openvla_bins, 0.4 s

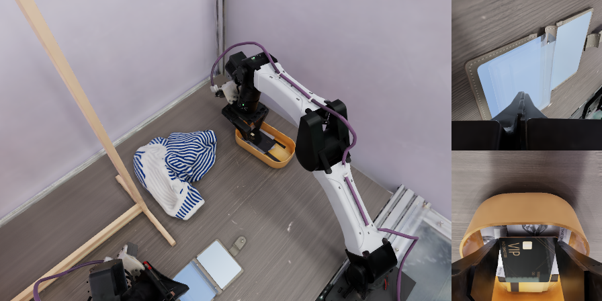R 78 -63 901, -10 48 87, 66 -63 42, 53. L -101 313 664, 41 -4 91, 57 -76 -30, 0. Camera 759, 0 -54 -84

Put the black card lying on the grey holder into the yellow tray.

128 128 128 128 128 128 134 128 128 128 128 128 128 1
